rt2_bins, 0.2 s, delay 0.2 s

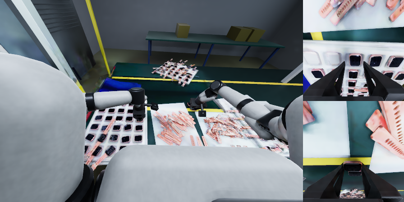R 543 -283 16, 21 0 -98, 1 100 0, 43. L 415 115 65, -1 0 -100, -100 -10 1, 49. Base. Camera 60 56 567, 70 -2 -71, 1 -100 4

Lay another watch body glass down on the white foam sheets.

0 128 128 128 128 128 128 93 127 128 124 128 127 128 114 128 128 128
